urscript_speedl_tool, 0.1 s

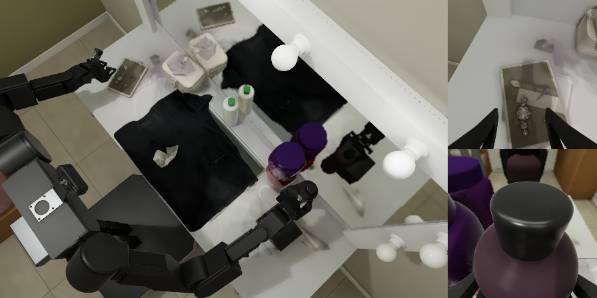R 287 1088 166, 70 38 60, 65 -1 -76, 63. L -522 1235 760, 41 67 62, 83 1 -56, 51. Camera 1367, 0 96 29, 100 0 0

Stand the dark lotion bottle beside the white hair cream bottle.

speedl(in_tool([-0.026, -0.014, -0.083, 0.01, 0.00, -0.03]), a=5) # right
rq_move(199) # right
speedl(in_tool([0.000, 0.000, 0.000, 0.00, 0.00, 0.00]), a=5) # left
rq_move(123) # left
